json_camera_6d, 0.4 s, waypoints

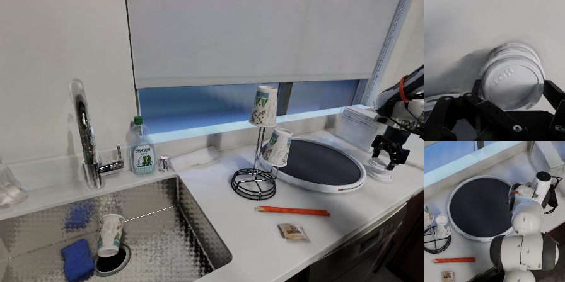R 714 97 864, -7 89 44, -2 44 -90, 82. Camera 469, 5 -91 -42
{"arm": {"position": [0.714, 0.097, 0.864], "rotation": [0.998, 0.070, 0.010, -0.022, 0.442, -0.897], "gripper": 0.082}}

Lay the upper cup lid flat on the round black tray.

{"arm": {"position": [0.717, 0.097, 0.852], "rotation": [0.998, 0.054, -0.009, -0.031, 0.417, -0.909], "gripper": 0.059}}
